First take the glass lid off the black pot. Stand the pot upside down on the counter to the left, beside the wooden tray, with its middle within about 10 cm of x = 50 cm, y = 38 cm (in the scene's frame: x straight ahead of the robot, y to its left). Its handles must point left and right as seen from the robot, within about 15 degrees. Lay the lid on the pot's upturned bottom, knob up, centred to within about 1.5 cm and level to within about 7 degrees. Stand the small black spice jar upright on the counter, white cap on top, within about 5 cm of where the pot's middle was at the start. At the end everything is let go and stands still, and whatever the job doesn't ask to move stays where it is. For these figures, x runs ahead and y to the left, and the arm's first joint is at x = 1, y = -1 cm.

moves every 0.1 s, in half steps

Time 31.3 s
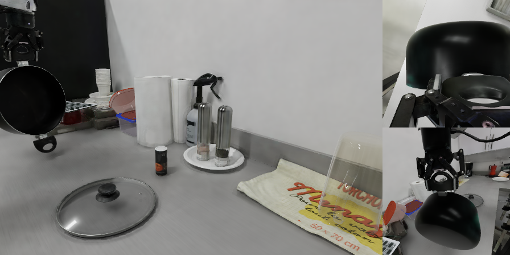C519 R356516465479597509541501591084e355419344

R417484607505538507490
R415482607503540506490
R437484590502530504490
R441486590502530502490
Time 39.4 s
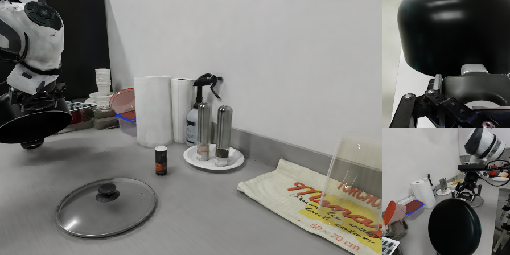C519 R383549435454572551573498569084e365417337

R503588492499500510490
R496596500499498510490
R493608509499498508490
R496590513499500508490
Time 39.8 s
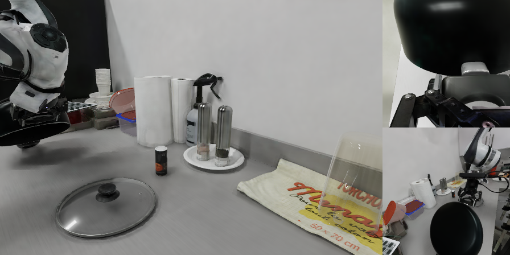C519 R383560433451572550572501569084e370421343

R500598514499500506490
R500602516499502506490
R502610516499502506490
R502590516499502506490
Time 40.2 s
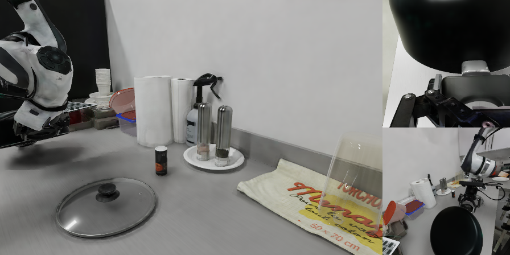C519 R382571433450572548572503570084e376427350

R502596516499502506490
R504598516499502506490
R504598516499502506490
R504592514501504506490
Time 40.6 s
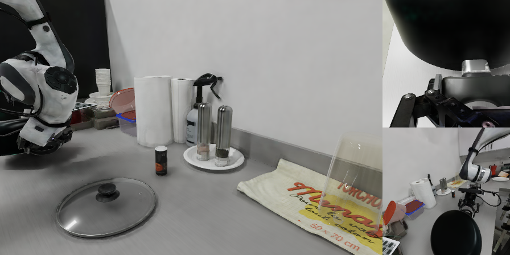C519 R382582433448572547571506570084e382434357

R504584514501504506490
R503572512500504504490
R505562511
R503552512
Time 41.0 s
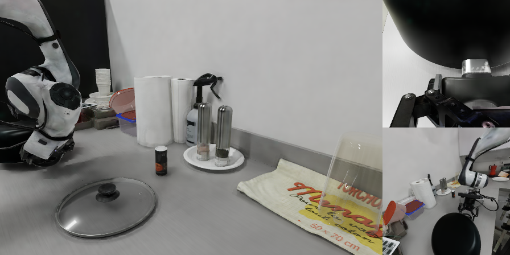C519 R382590433447571546571507570084e386440361

R503544512
R503540510
R503538510
R503536510500504504490
